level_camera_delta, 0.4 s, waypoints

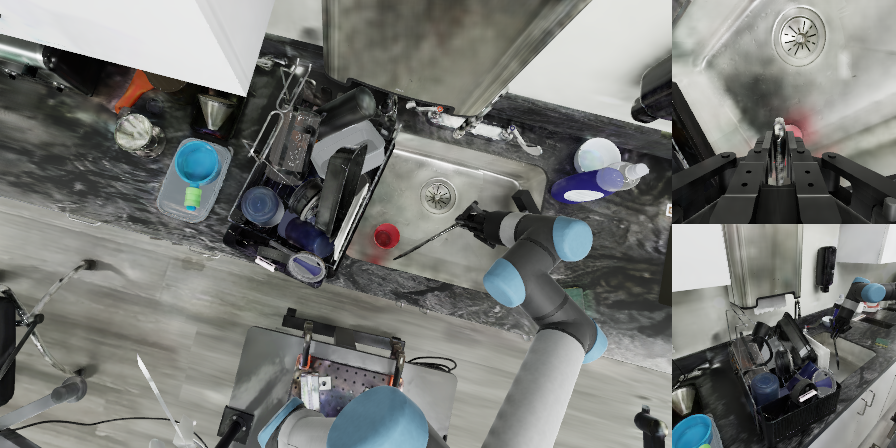R 320 911 106, -34 92 21, 58 38 -72, 10. Camera 1048, 0 99 11, 100 0 0

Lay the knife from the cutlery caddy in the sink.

R569653536490495522491
